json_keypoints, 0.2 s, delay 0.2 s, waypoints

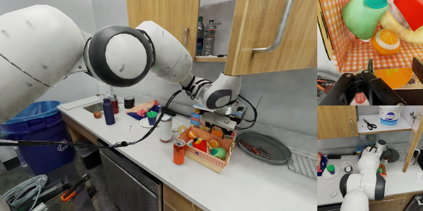R 789 -156 120, 20 9 -98, -8 99 7, 61. Camera 166 -342 531, 65 66 -38, 71 -71 -2
{"arm": {"points": [765.3, -166.7, 236.7, 792.5, -196.9, 116.7, 786.2, -115.9, 122.5]}}

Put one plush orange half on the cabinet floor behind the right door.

{"arm": {"points": [765.4, -166.2, 212.8, 793.0, -196.3, 92.8, 786.8, -114.9, 98.8]}}
